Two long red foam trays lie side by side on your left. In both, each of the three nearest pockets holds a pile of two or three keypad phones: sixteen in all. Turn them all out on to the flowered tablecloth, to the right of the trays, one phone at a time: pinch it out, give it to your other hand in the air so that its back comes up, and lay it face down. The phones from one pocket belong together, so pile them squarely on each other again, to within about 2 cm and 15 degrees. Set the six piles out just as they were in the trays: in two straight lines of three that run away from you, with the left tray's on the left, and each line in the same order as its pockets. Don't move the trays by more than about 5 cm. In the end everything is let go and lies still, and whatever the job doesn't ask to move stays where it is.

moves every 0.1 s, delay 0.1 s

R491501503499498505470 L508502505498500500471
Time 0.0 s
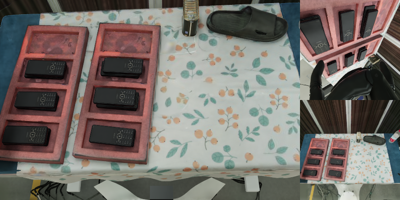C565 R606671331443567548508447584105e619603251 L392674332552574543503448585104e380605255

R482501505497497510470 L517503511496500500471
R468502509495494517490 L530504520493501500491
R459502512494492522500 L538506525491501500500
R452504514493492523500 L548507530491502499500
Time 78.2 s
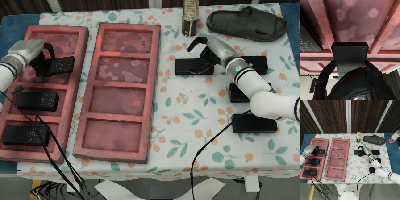C565 R522696373403524501501500600065e590623295 L418700376569573495507500600054e392623276

R500484484500501518500 L553482483499499477490
R498485483500500518500 L554482484500499477490
R496485483500500519500 L556483484500499476490
R497487483500500517500 L556484483500499475490
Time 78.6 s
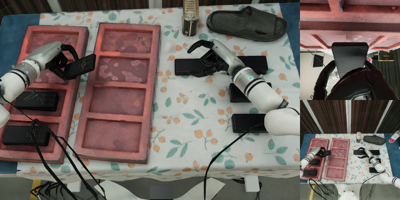C565 R521689366400496501501501600065e596629287 L440694368589546495506499600054e391627270

R495488482501500517500 L557485484500499475490
R493488483501500517500 L557486484500499475490
R490489483500500516500 L558486485500499475490
R488489484500500516500 L558486485500499475490
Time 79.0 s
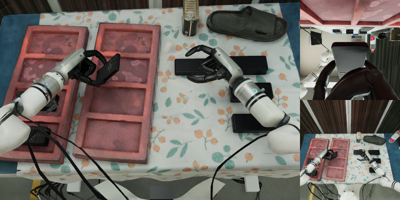C565 R518683359404471501501501600065e595634282 L464689361599513496504499600054e397638264

R484490485500501517500 L558486485500499475490
R482492486501501516500 L557487485499499475490
R479493488500500513500 L552490487499498475490
R479495491500500509500 L548491490500498475490e543527490
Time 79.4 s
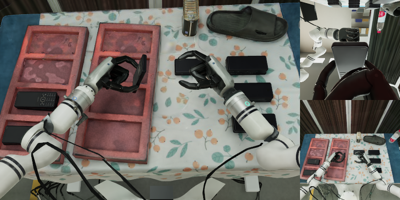C565 R511679354413451501501501600065e591641280 L487685355597478497503499600054e409649260

R479496494500500505500 L537494494500499480490e538520495
R480497496 L528496496501499488490
R484497499 L513495500501499493490
R487497500 L505495501501500497490
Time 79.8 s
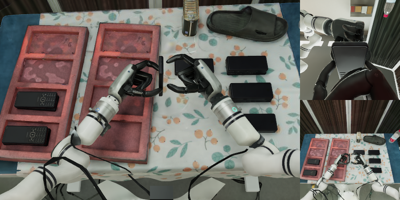C565 R504679352415448501501501600065e587644279 L499684352591458498502500600054e420655259

R493498500 L499497502
R497499500 L499497502
L499498502
L499498502
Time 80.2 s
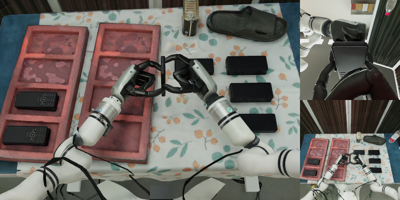C565 R502678352415448501501501600065e586645279 L499684352591458498502500600054e420655260

L499498502
hold
L500499500500500500504
hold
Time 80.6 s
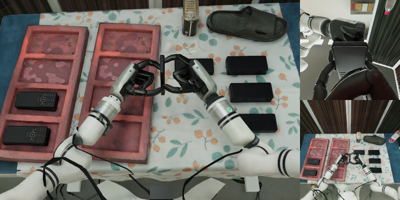C565 R502678352415448501501501600065e586645280 L499684353591458498502499600054e420655260

hold
hold
hold
R499499501500500500469
R498498502500500500469
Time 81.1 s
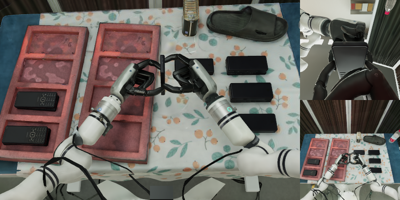C565 R502678352415447501501501600058e586645280 L499684353591458498502499600054e420655260

R498499501500500500488
R499499500500500500492
R500499500500500500492 L501500500500500500528
R500499500500500500492 L501500500500500500528
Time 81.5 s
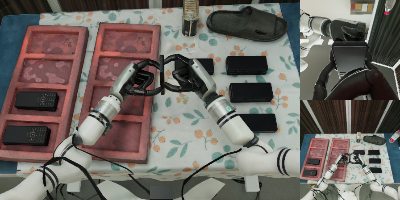C565 R502678352415448502501501600054e587644280 L499684353591458498502499600057e419655259

R507500501500500495490 L490500500500500504513
R514501503501500489490 L480502500500500509505
R523505511500500482490 L463505501500499517500
R527509517499500476490 L453506502501500521500e463480492
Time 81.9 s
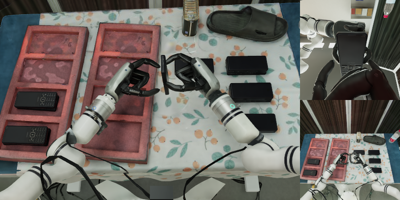C565 R506680354407462501501500600054e591639281 L492684352595470497502499600067e413652258

R525511522499500474490 L442507503501499523500e459474495
R520511523500500475490 L437509502500499523500
R515513523500500475490 L436508501499499521500
R513514524499500475490 L436510502500500523500
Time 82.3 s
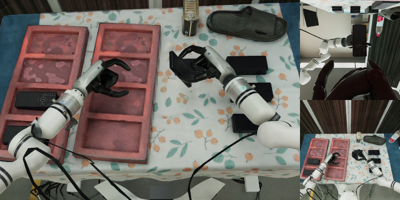C565 R516687363400501502502500600054e595628287 L468687353600502497503499600067e399641255

R510515524499499476490 L437511501500500523500
R509517523500499475490 L437511501501500523500
R509520523500500474490 L437511501501500523500
R508520523500500474490 L438512502500500523500
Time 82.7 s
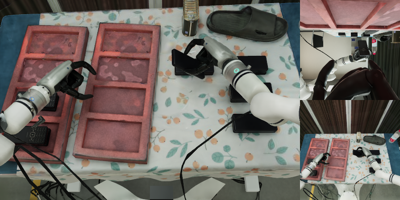C565 R520695373407538501502501600054e587618298 L444691353594534497504499600067e389630255

R507522522500500474490 L438513502500499523500
R505524520500500474490 L438514502501499524500
R502525515500499474490 L439516501501500523500
R500525513500499474490 L438518501500499522500
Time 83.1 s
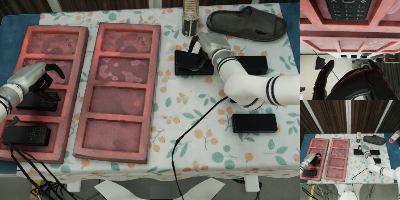C565 R523706380429570501502501600054e570614308 L419697353578563497504499600067e386624254

R499522509501499480490 L445520501500499523500
R497519505501499485490 L452520501501500523500
R501515502500500492490 L469521500500499517500e507514499
R499510502 L480521500500499512500e508515500
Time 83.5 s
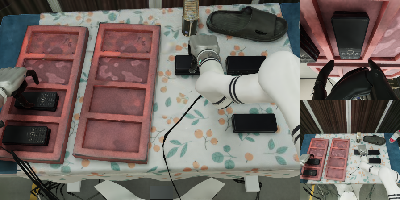C565 R523714383446584500502501600054e555617309 L400705354556583498503500600067e387626253

R502506501 L491512500500501508500
R502503500 L498503501
hold
hold
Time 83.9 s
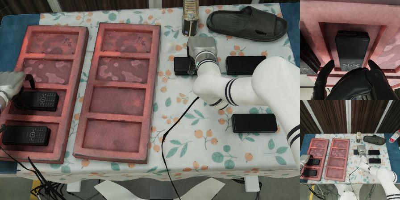C565 R523715383446584501502500600054e554618309 L398708353550587497504501600067e388629253

hold
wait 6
R500500500500500500514 L500507500500500500495
R500501500500500500514 L500513500500500500495
R500499500500500500521 L502512500500501500488
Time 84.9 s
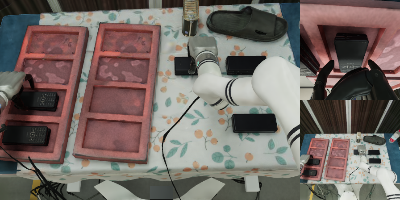C565 R523715383446584501502500600055e554618309 L397711353550587498503501600067e389630253

R500498499500500500516 L503507501501501499489
R500493499500500505509 L502503501501501499482
R500488500500500511505 L501502499500500500486
R503481498500501518500 L500502499500500500493
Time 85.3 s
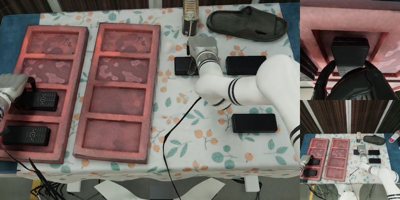C565 R523712383440580501501500600065e560617309 L398713354550586498504500600054e391633253

R503477495500501522500 L500502499500500500493
R505477492500500523500 L500496498500500500493
R505477490500500523500 L500491498
R505479487500501523500 L510478499499500495490
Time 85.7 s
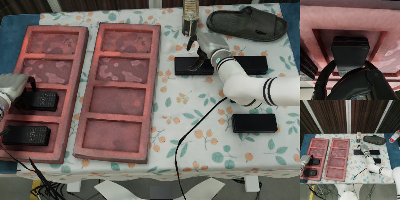C565 R523703380417555501501500600065e577617304 L398711354550586498504500600054e389631253

R503479486500501523500 L520469498499500489490
R503481484500500522500 L539468500500501482490
R502482484500500521500 L553472499499500476490
R502484483500501521500 L564476499499501473490
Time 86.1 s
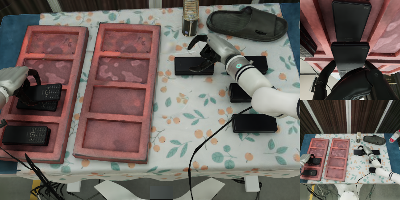C565 R523694374403525501501500600065e592623294 L413699354571571498503500600054e386624254

R499484482500501521500 L564479499500501474490
R497486481500500520500 L565483498500501474490
R496486481500500519500 L567484498500501473490
R495487481500500519500 L568486498500500472490
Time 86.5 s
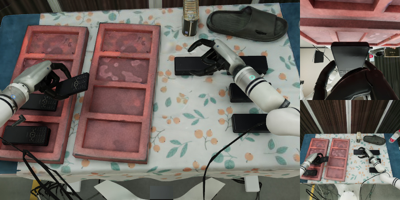C565 R521687366400494501501501600065e597631284 L438692353592540498503499600054e388628255

R493488481501500519500 L569486498500500472490
R490490481501500518500 L568488498499500472490
R488490482500500518500 L567489498499500472504
R484490483500500517500 L568489499500500472500
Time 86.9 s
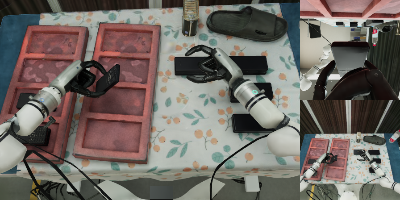C565 R518682358406467501501501600065e595636280 L465688353600502498502499600054e398640255

R482491484501500517500 L569489499500500472500
R479493487501500514500 L564491498499500472500
R477496490500500510500 L559492498499500472500e552529507
R477496493500500506500 L544494499500500478500e541519511
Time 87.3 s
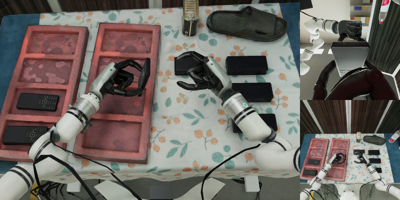C565 R510679353414449501501500600065e590643278 L490685353592462500501501600054e413652259

R478497495 L534496498502501485500
R483496499 L517495500501500490500
R487497500 L507497499500500496500
R493498500 L501498500
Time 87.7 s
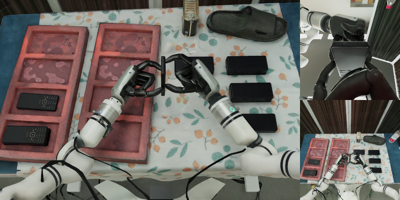C565 R503678352415448501501500600065e587646277 L499684353587450499501499600054e421655263

R497499500
L500498500
L500498500
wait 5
R499499501500500500469
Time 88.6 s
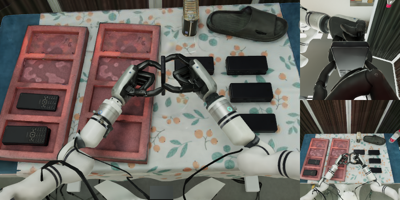C565 R502678352415447501501500600065e586646278 L499684353586450499501499600053e421655263

R499499501500500500469
R499500500500500500488
R499500500500500500492
R499500500500500500492 L500500500500500500529
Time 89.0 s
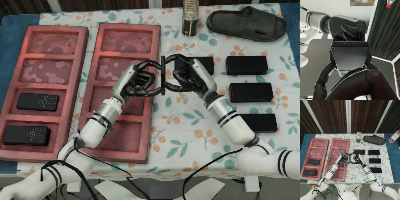C565 R502678352415447501501500600054e586646278 L499684353586450499501499600053e421655264

R500500500500500500492 L500500500500500500529
R506501500500500494490 L490501500500501505513e484493502
R513501500500500489490 L480502500500501510505e474489499
R523506503499501482490 L463505501500500517500
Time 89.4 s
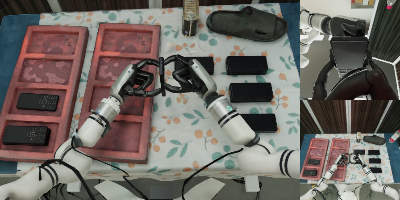C565 R503679352411455500500500600054e590643277 L496683353590456497502498600068e415652263

R527512505499501476490 L453508500500500522500
R526515505499501476490 L441510502500500524500
R522518505499500476490 L437512501501500525500
R518522505498500475490e509480511 L435513501501500525500
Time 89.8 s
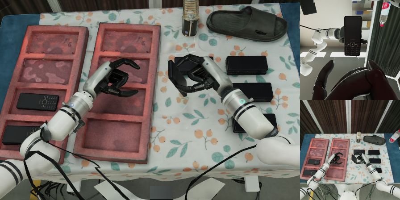C565 R513687354400492501501500600054e598636277 L475686353599487496504497600068e401643260

R515522506499500475490e503479520 L436514501501500525500
R510521505499500476490 L436514501501501525500
R509523505499501475490 L436514500501501525500
R508524505500500475490 L437515500501500525500
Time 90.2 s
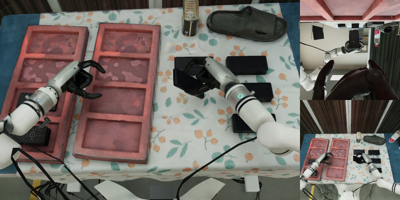C565 R519698356405530501502501600054e596629286 L450691353597522494507497600068e390631258

R506525505500500475490 L438515500501500524500
R505527505500500475490 L437517500501500524500
R502527503500500475490 L436518500501500525500
R502526503500500474490 L437520500501500525500
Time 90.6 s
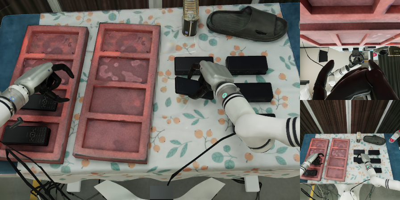C565 R522709357423564501502501600054e585626297 L426697353584554494509497600068e385623257

R499524503500500474490 L438521500501500524500
R498520502500500480490 L445523499500500524500
R497517501500500486490 L451524499501499524500
R500514501501500493490 L468523499501499518500
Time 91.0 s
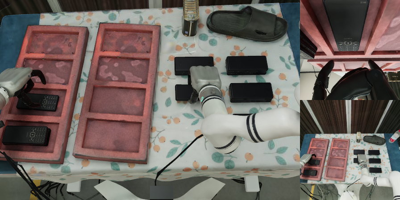C565 R522718358446584500501501600054e570629302 L404705354559580494512499599068e386624256

R500510501 L480522498500499513500
R502506501 L490513498500499507500
R502502501 L496505498
L496502498
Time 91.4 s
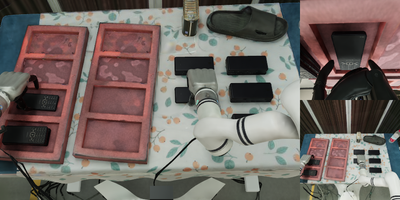C565 R522721358447585501501500600054e567631302 L399711354550587495511500599068e389630254

L497501499
L497501499
L498501499
L498501499
L498501499
hold
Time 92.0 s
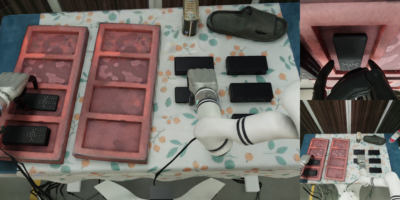C565 R522721358447585501501500600054e567631302 L399711354550587495511500599068e389630254

hold
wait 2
R500500500500500500514 L500507500500500500491
R500500500500500500514 L500513500500500500491
R500499500500500500521 L502512500500500499490
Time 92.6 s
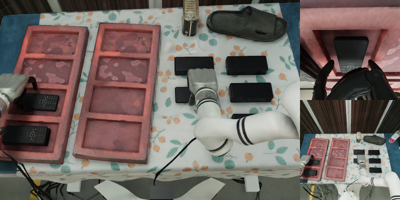C565 R522721358447585501501500600055e567631302 L398714353549587495510500600067e390631254

R500498500500500500516 L503506502500501499492
R501494500500500505509 L502502502500501500483
R501490499500500510505 L502501501500501500486
R503484499500500517500 L502500501500500500493
